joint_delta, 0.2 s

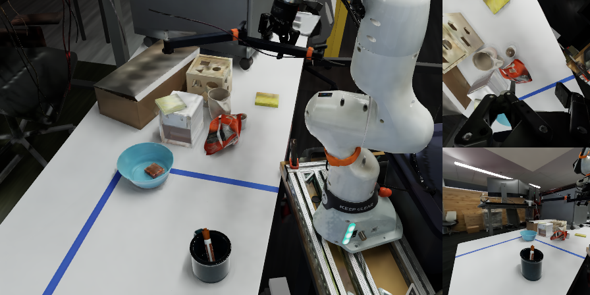R joints 65 4 -151 -128 18 122 -130, 500 88 321, -5 22 -97, -83 -55 -8, 67. Camera -671 390 987, 74 -9 -66, -12 -99 0

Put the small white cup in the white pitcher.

R487419485523615550422501
